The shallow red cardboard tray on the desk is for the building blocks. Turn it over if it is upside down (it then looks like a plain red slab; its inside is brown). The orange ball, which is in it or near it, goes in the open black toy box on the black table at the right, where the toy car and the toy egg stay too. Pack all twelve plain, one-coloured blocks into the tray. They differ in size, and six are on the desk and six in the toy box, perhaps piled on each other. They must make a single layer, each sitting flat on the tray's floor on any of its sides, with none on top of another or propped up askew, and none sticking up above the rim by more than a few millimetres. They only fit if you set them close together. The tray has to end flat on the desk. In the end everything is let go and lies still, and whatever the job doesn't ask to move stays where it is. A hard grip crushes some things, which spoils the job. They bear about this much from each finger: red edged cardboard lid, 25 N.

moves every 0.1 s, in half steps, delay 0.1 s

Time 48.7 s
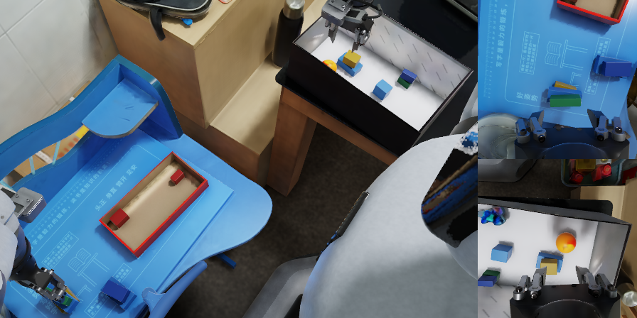C566 R561707412509599514417500556048e620576379 L410719279498598481592494460070e448573249

R541522511502508499500e504496495
R518508504e502498499
R504500502
hold
hold
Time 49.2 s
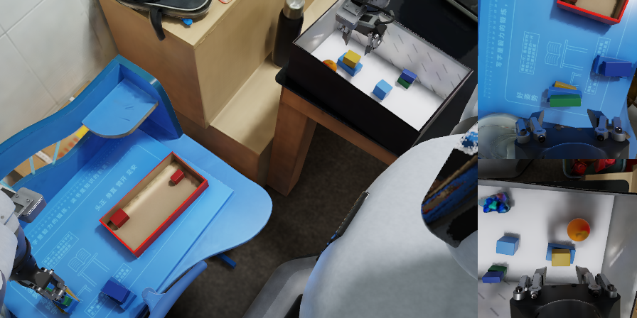C566 R568711414510598514420500560048e620575378 L410719279498598481592494460070e447574249

hold
L502514499
L502526499
L506536498
L504538502
L503530500
L503520500
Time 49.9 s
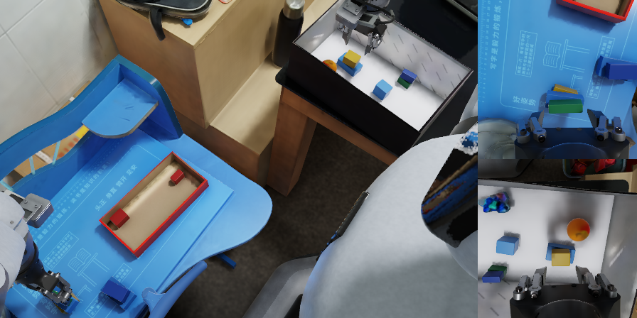C566 R568711414510598514420500560048e620575378 L411725279498598480592494460070e446578251

L500508503500498500478e501504512
L500504503500498500478e503500510
L497502500500500500485
L499502498502500499494
L499502498500500500494
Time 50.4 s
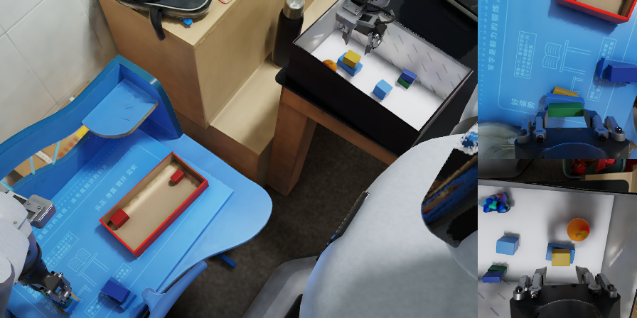C566 R568711414510598514420500560048e620575378 L411727279498598480592494461055e446579252

L499502498500500500494
L499494498500500500504
L497488500
L498470501500500500490
L500456503
L506452518500510500504
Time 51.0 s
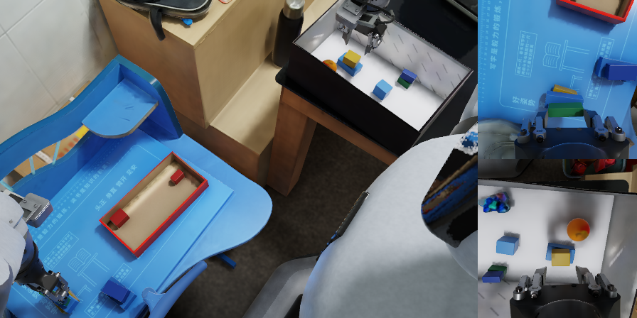C566 R568711414510598514420500560048e620575378 L411723279498598480592494461055e447577252

L516456533500520500500
L529478551502532499500
L535498556503538498500
L541508557503538498500
L538508556503538498500e499510508
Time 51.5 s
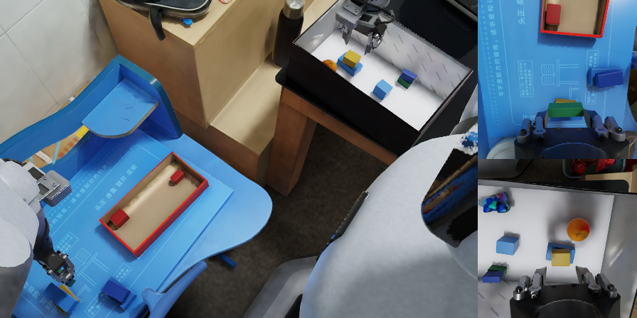C566 R568711414510598514420500560048e620575378 L416717289494598483580494440055e451571256

L541508557500540497500e492514503
L544510557502538496500
L545510559502540496500
L540510555503540498500
L538510556503538498500e491520504
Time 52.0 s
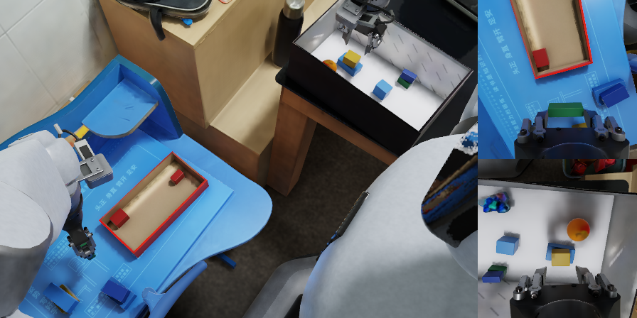C566 R568711414510598514420500560048e620575378 L425719304490599487553494415055e452573261

L540510555500538497500e484528499
L543510560502538496500
L542508561503538498500
L535506556503538498500e493522510
L532508551503538498500e484530499
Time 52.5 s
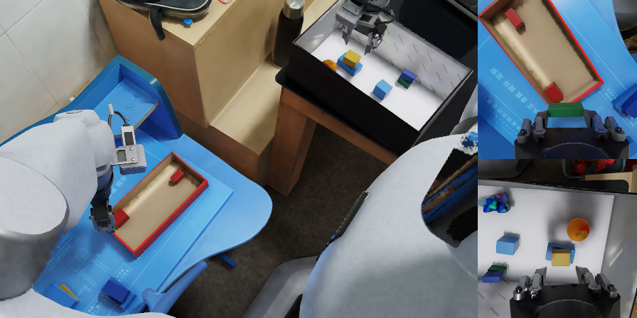C566 R568711414510598514420500560048e620575378 L435722318487599492519495402055e452577265

L521506531503520498500
L517504522502522499500
L515504523502534499500e486518491
L516504521502538499500e481524482
L517504515502538496500
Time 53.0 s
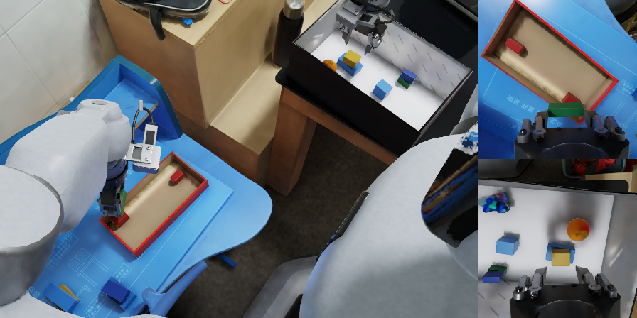C566 R568711414510598514420500560048e620575378 L439723326486599498490497401055e449582264

L515504513502538496500
L511504514502538499500e486514485
L509502511502538499500e483518481
L515504513502534496500
L509502508500520497500
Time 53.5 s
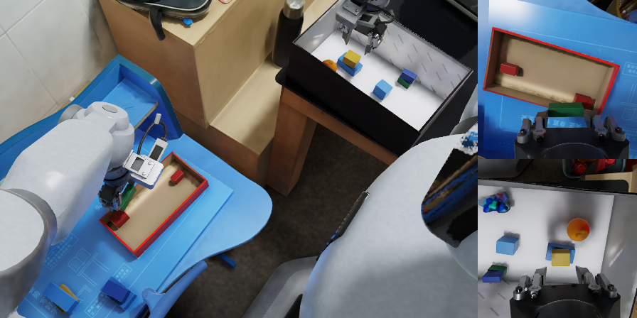C566 R568711414510598514420500560048e620575378 L442724329489599504456498410055e446585261

L508502507502522499500e487516487
L507502512502530499500e484520482
L512504509502522496500
L507502512503518498500
L504502509502520499500
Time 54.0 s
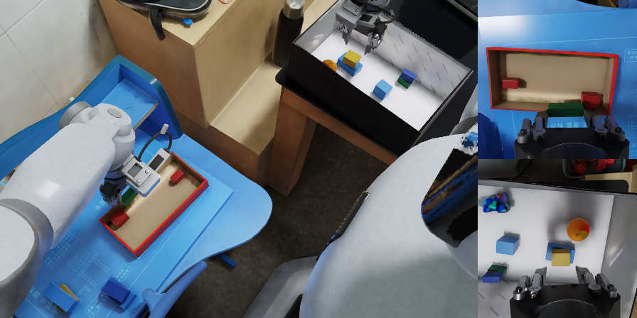C566 R568711414510598514420500560048e620575378 L444724331492599507437500422055e444588259

L502500506500512500500
Le493512490
Le493512490
hold
hold
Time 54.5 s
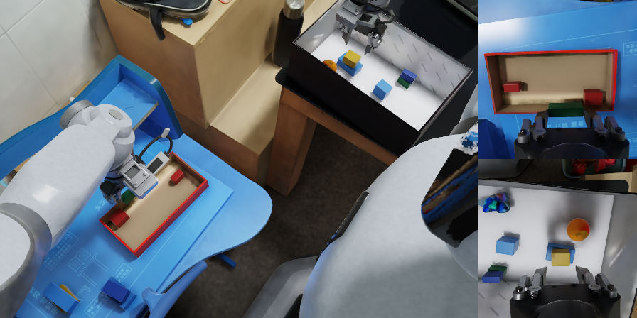C566 R568711414510598514420500560048e620575378 L444725332492599508432501427055e444590258

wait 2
R500508500 L500510500
R500514500500502500500 L502522499
R502524499 L503530498
R502528499499504498500 L503532498e489534496
R502524499 L500526497e488534491
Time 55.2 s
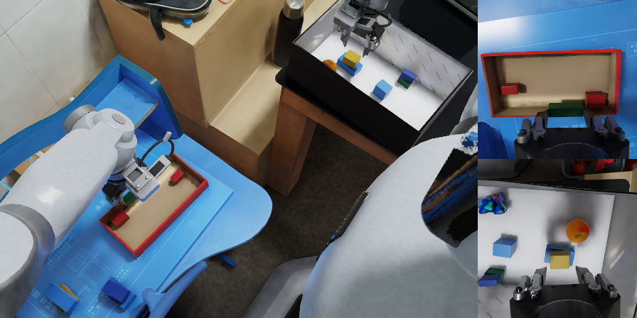C566 R568714414510598514421499561048e620577379 L444729332492599508432500427055e443592259

R502520499 L502526499
R502518499 L501526502
R503516498 L503522500
R503512500 L502518499e492524493
R503510500 L499514498e491526489
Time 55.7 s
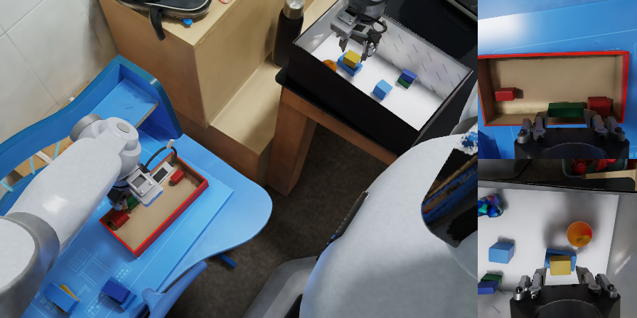C566 R568718414511598514421500562048e620581382 L445735332492599508432500427055e442598259

R503508500500500500478 L502510499502500499514
R502504499500500500478 L503502500500500500507
R502502499500500500485
R502502499500500500494
R503502498500500500494
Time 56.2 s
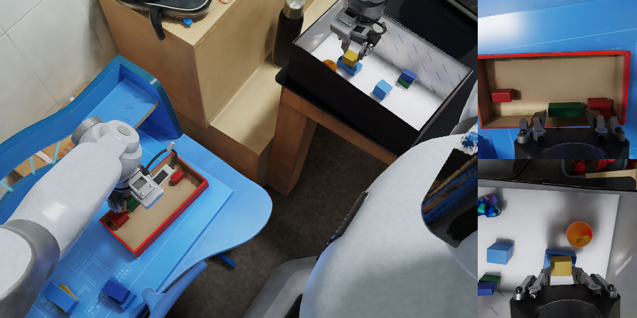C566 R568719414510598514421500562033e620581382 L444736332492599508432500427062e441601258

R503502498500500500494
R503494498499500498504 L501494502
R502484499 L500486500
R497464500 L498468501
R498450497 L497456502
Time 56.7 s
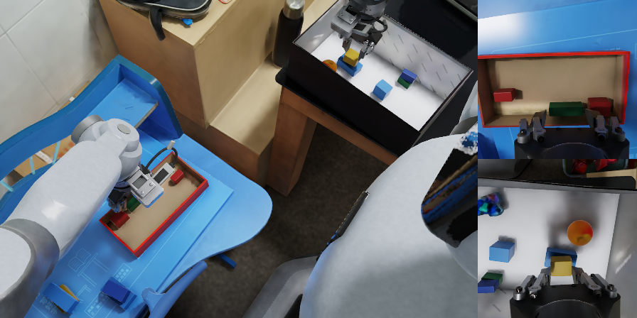C566 R568718414511598514421500562033e620581381 L445735332492599508432500427062e441601257

R487438487 L496446498
R479432476 L496440491e496468465
R462428461501496502500 L495438476500492500500e494466456
R452428451501494502500 L497438467500484500500
R447428444500490500500 L495438461501478502500
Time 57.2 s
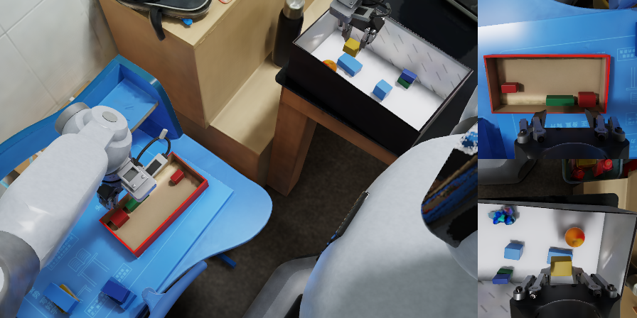C566 R563701408511598514421500561033e620569375 L444721328492599507435500424062e440592250

R447430444500486500500 L496438458501472502500
R451434449501486502500 L497444460498470501500
R456440453501486502500e485460474 L497450467498470501500
R469458466500488500500e486468478 L497462477498476501500
R479472479500490500500 L498474484498482501500
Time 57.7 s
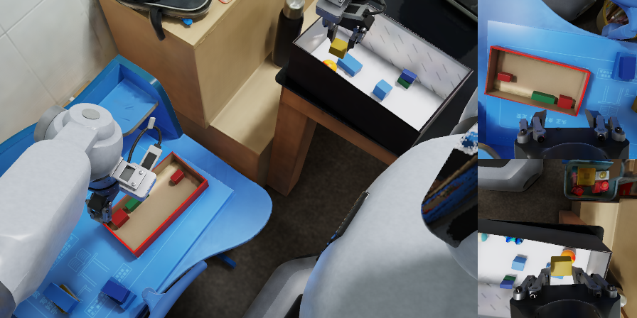C566 R551685395509599514415500552033e618561369 L443707319489599503458499409062e440584240

R491488489 L500488493501490502500
R498494497 L499496498
hold
hold
hold
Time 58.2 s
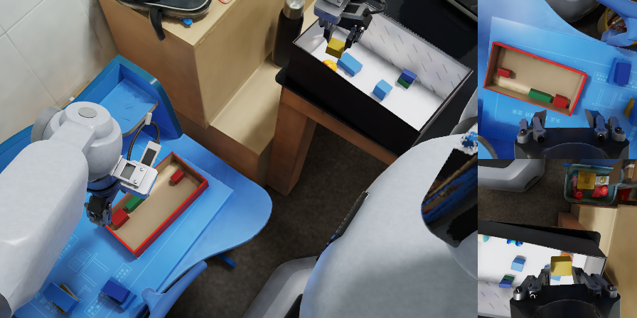C566 R549682393509599515413500550033e617559368 L443705317489599503463498407062e441582238

L500500500500498500500e500498500
L510506497499494496500e502496503
L522514493500488490500e503494508
L527520489500480487500e506490511
L532522486497472487500e507488515
L534526482497468487500e509488518
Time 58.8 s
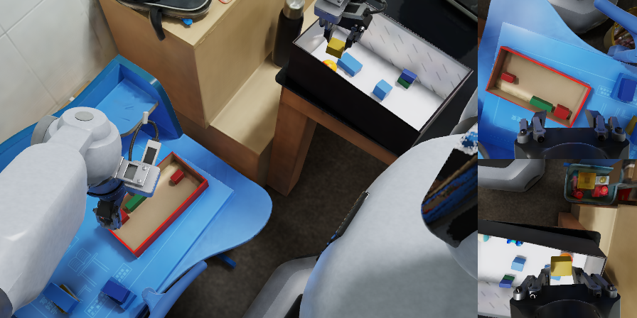C566 R549682393509599515413500549033e617559367 L448708316496600502475501403062e442581240

L531528481497462487500e510484520
L525530476495456486500e513482523
L516530475494452489500e514482525
L503528470494448495500e515482523
L492528466492448499500e517480525
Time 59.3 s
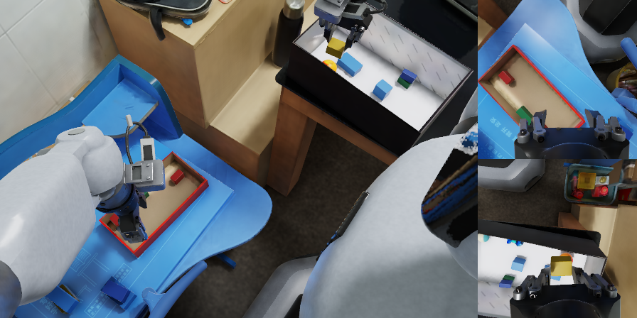C566 R549682393509599515413500549033e617559367 L455715311508600501515499401062e445577245

L484526459488446501500e518482527
L474524452486444505500e517482525
L464520450487446510500e517482522
L461518442486450511500e519482521
L458512439486452511500e519482521
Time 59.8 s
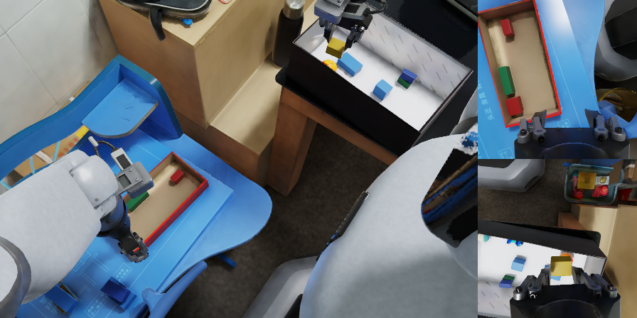C566 R549682393509599515413500549033e617559367 L450721301506600495562492422062e449572251

L457508437485456514500e517484519
L460504438485462514500e515486516
L469500443486468511500e514488515
L474498452489472511500e511490511
L480498467492480509500e509494508
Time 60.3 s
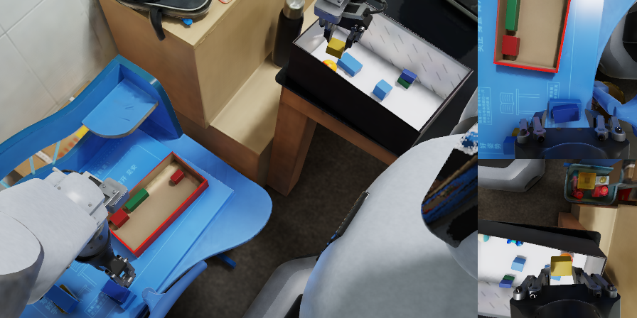C566 R549682393509599515413500549033e617559367 L440722286499599484586493450062e452569255

L489498479495490504500e505496506
L494498492e502498503
hold
hold
hold
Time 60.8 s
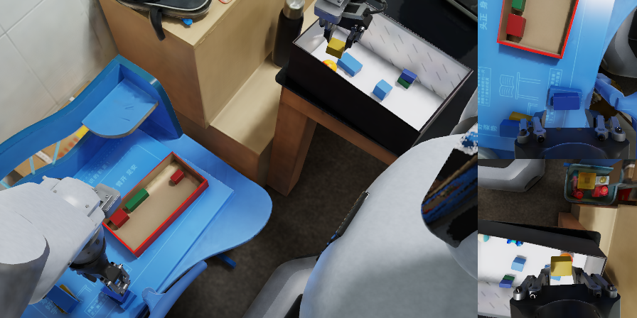C566 R549682393509599515413500549033e616559368 L438722282497598481590494456062e453568256

hold
R495500504502498499500e494498502
R487498515505492496500e479494506
R473496533508482494500e459490512
R454496548511474491500e438488517
R433498551513466490500e415490524
R410506546513458487500e399498529
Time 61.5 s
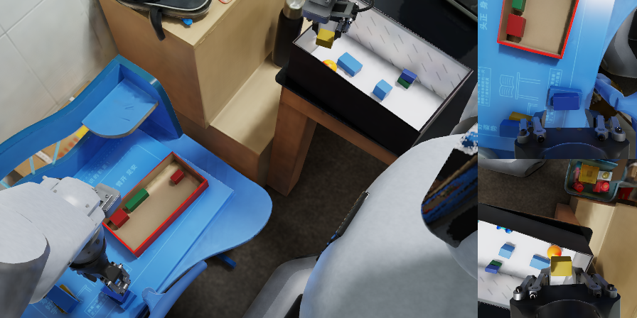C566 R542681399511597522406503535033e606557371 L438722282497598481590494457062e453568256

R386516532511450489500e383510534
R366534509507444490500e371524536
R349552484501442489500e362542537
R338570453497440490500e357562537
R335584422492440493500e360580531
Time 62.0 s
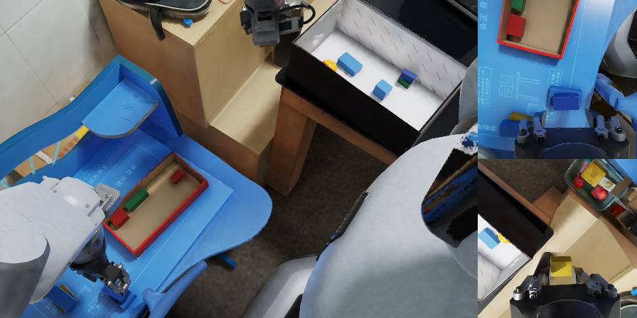C566 R510689402507594534402512487033e575563378 L438722282497598481590494457062e453568256

R343596391486442495500e370594524
R356600368482448496500e382606517
R374598355479454499500e396612509
R394588352477460503500e416608502
R416574360478468504500e435600497
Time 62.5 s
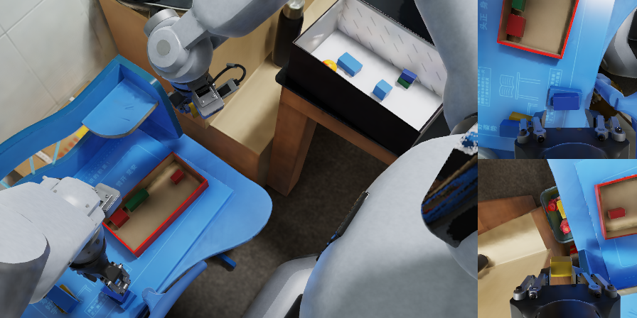C566 R475713371496598522420510440033e545586383 L438722282497598481590494457062e453568256

R437558382481476502500e450586493
R456542410486482501500e464566492
R473524448491490502500e481540495
R490510480e494516499
R495502496
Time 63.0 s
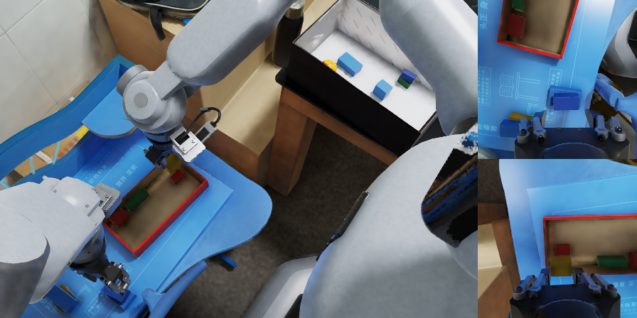C566 R463724348493599508433501426033e534603382 L438722282497598481590494457062e453568256

hold
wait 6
R492502506
R484506512
R487516510
R492526506
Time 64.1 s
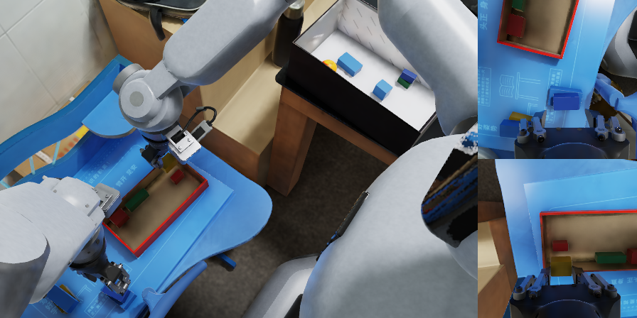C566 R461725349492599508432500426033e533605381 L438722282497598481590494457062e453568256

R500520503
R504520502
R503526500e501528504
R506524501e501528504
R504522499
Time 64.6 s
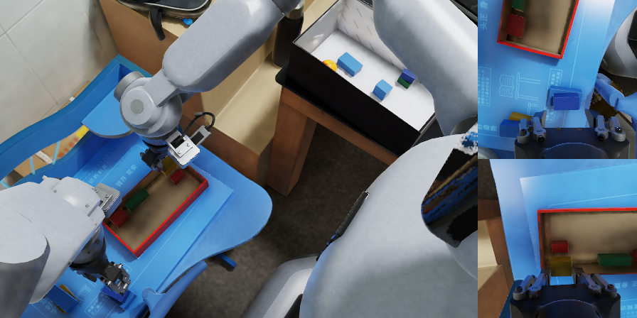C566 R460731349492599508433501426033e532609381 L438722282497598481590494457062e453568256

R501524502
R502518499
R503512500
R501510502
R503508500500502500514e505514504
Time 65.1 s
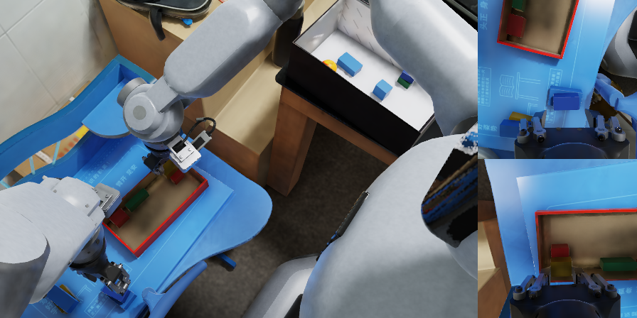C566 R460735349492599508432500426033e532612381 L438722282497598481590494457062e453568256

R501502502500502500507e505512504
hold
hold
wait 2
R502488503
R501474502
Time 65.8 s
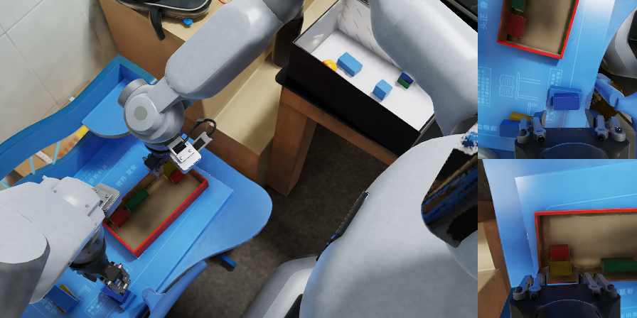C566 R460735349492599508432500427040e533613382 L438722282497598481590494457062e453568256

R505444504
R510422507
R540420522501508502507
R569430531501516502507
R585438536503526500506
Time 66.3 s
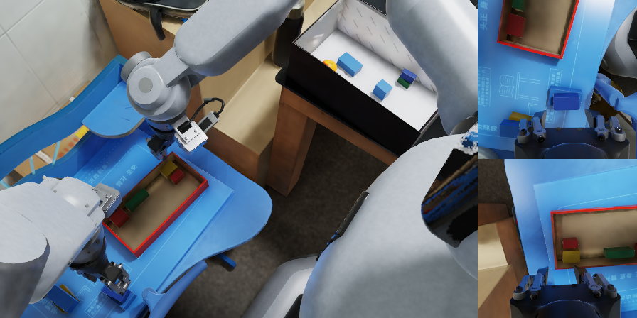C566 R467720353492599509428501431044e541604386 L438722282497598481590494457062e453568256

R585440536503532500500
R587440534503532500500
R586440537503534500500
R585440536504534502500e586446507
R586440537504534502500e586442500
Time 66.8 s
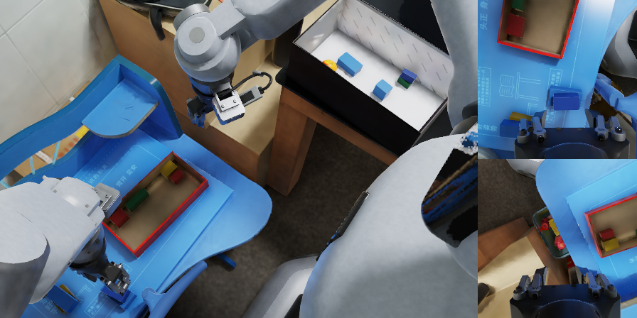C566 R489705364496599514410502456047e564595393 L438722282497598481590494457062e453568256

R586440540506532501500
R586440540504534499500
R586440537503534500500
R585440538504534502500e599464482
R585442538504536502500e598460473
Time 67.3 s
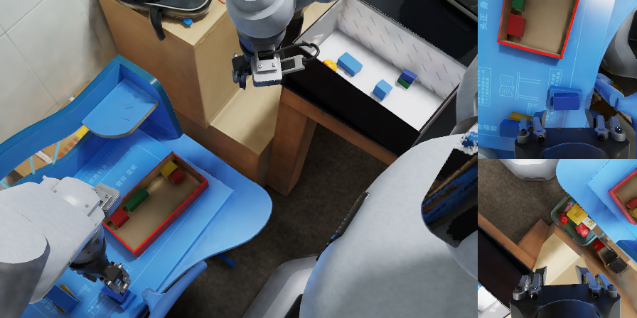C566 R511690376501598518401504487047e589587392 L438722282497598481590494457062e453568256

R584440544506536501500
R584440541506534501500
R583440540504534502500
R575446536504536502500e580452446
R572448538507536502500
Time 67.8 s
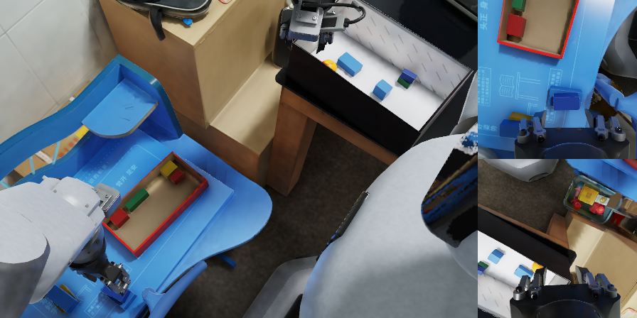C566 R533675386507598520402503520047e613582385 L438722282497598481590494457062e453568256

R552462528506530501500
R534476514503524500500e522464466
R517488509503512500500e507474480
R505494506
hold
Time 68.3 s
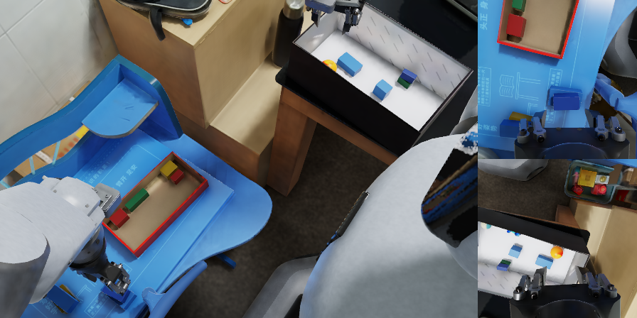C566 R543668392511597522408502540047e622573376 L438722282497598481590494457062e453568256

hold
hold
R501506502e497498500
R505520506499500498500e496492498
R514542512498498497500e490486497
R525562516496498495500e485480494
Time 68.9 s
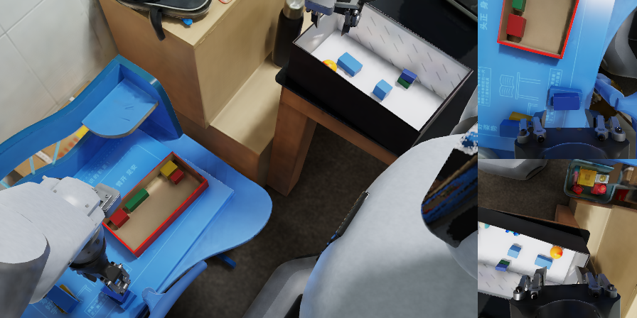C566 R543671393511597522408501539047e621572376 L438722282497598481590494457062e453568256

R541578517492498493500e481474492
R555590516492500493500e477470490
R569596518494504495500e474466489
R584596511492504496500e472464486
R599590507490508497500e469464486
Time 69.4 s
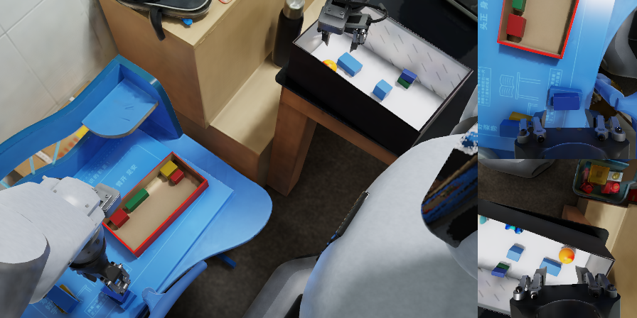C566 R554692398512598517408505538047e616565373 L438722282497598481590494457062e453568256

R609580505492512499500e468464484
R615566505494516499500e466466486
R619552504497520500500e466470486
R615538505501520502500e468472484
R608524506502520503500e471474485
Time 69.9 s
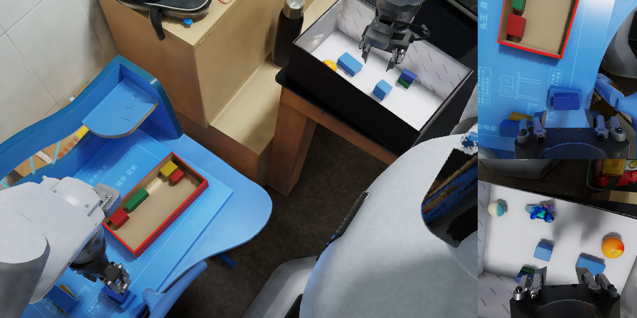C566 R580709400511599512413504549047e608556369 L438722282497598481590494457062e453568256

R598512503503520500500e475478487
R584502504503516500500e479482489
R559498505504512502500e483486491
R538498504503508500500e489492496
R516500498e496498498
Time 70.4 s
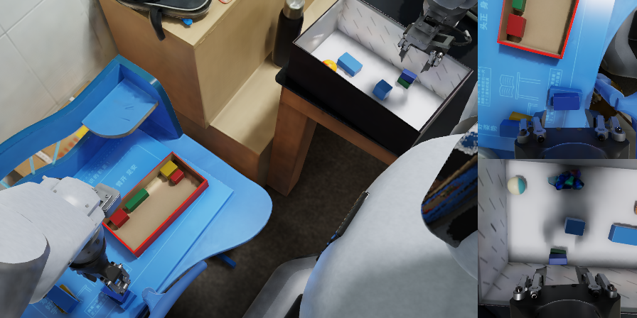C566 R599711402510599514420500561047e603551366 L438722282497598481590494457062e453568256

R504500499
hold
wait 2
L503514498
L504526495
L507536492
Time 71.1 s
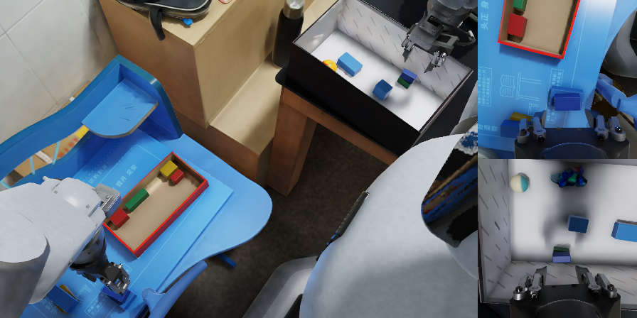C566 R600711402510599513421500561047e602551366 L438724282497598481590495456062e453569256

L505538494
L505530496
L503520498
L502510499500498500477
L502506499500498500477
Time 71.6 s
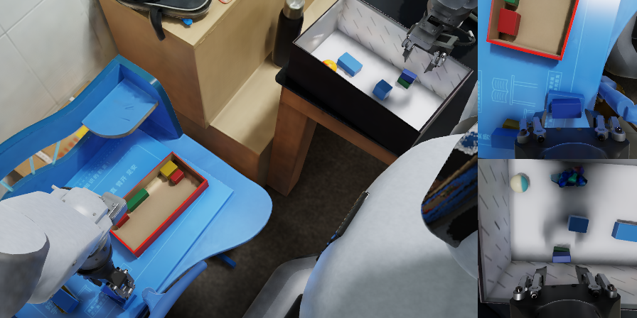C566 R600711402510599513421500561047e602551366 L438730282497598481590494457059e451574258

L502502499499500498485
L502502499499500498494
L502502499500500500494
L502502499500500500494
L502496499500500500504
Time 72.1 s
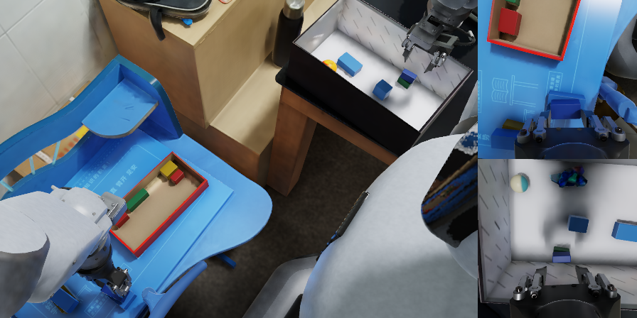C566 R600711402510599513421500561048e602551366 L438730282497598481590494457046e451574258

L502492499
L502478499
L500468500
L499458508
L501452514
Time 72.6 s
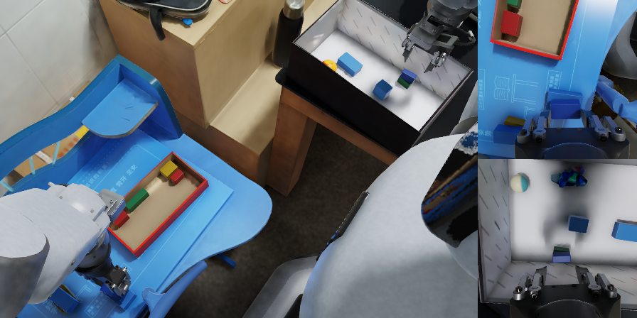C566 R600711402510599513421500561048e602551366 L439726282497598481590494457046e452571258

L507464535500510500500
L512480549502520499500
L514494557502530499500
L514498557502536499500
L518502557503538498500
